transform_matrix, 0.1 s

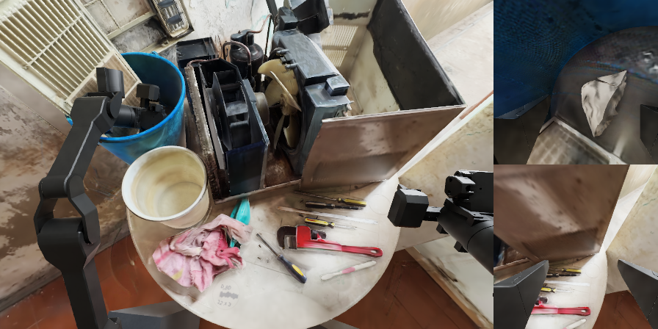R 354 -302 295, 77 0 -64, 1 -100 2, 86. L 588 325 131, 53 -31 -79, -81 8 -57, 86. Camera 158 24 728, 45 4 -89, 9 -100 0
right matrix: 0.639 0.013 0.769 0.354 0.020 -1.000 0.000 -0.302 0.769 0.016 -0.639 0.295; gripper: 0.086
left matrix: -0.242 -0.814 0.528 0.588 -0.948 0.083 -0.308 0.325 0.207 -0.575 -0.792 0.131; gripper: 0.086

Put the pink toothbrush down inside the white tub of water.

right matrix: 0.638 0.013 0.770 0.354 0.020 -1.000 0.000 -0.302 0.770 0.016 -0.638 0.295
left matrix: -0.248 -0.773 0.584 0.583 -0.951 0.080 -0.298 0.329 0.184 -0.629 -0.755 0.161
